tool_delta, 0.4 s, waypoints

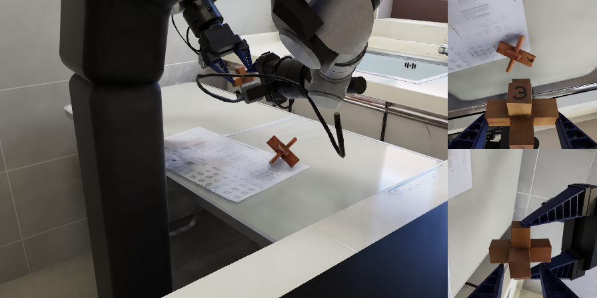R 68 246 1073, -55 23 80, -31 -95 7, 35. L 45 247 1105, 51 76 -41, 78 -20 59, 64. Camera 451, 0 38 93, 100 0 0

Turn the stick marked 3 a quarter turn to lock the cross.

R498507432500500500501 L508491510499503523459
